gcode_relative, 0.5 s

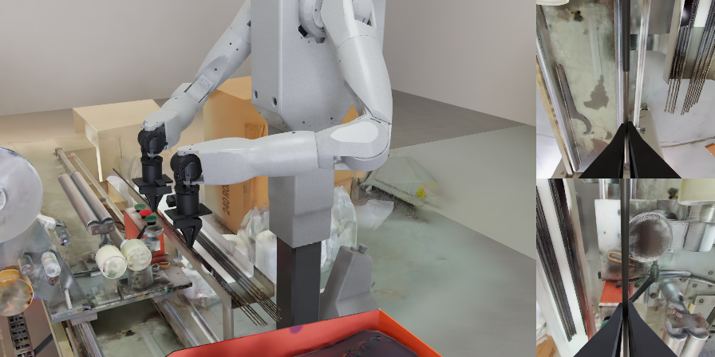R 516 6 303, 3 -2 -100, 100 0 3, 6. L 515 283 308, 0 0 -100, -100 -1 0, 4. Base. Camera 987 1528 965, -46 -82 -34, -87 49 0

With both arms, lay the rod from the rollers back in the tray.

T1 G91 G1 X-88.3 Y30.5 Z-34.6 A0.1 B1.1 C0.4 S0.0
T2 G91 G1 X-90.0 Y30.5 Z-34.7 A0.1 B0.2 C0.2 S0.0
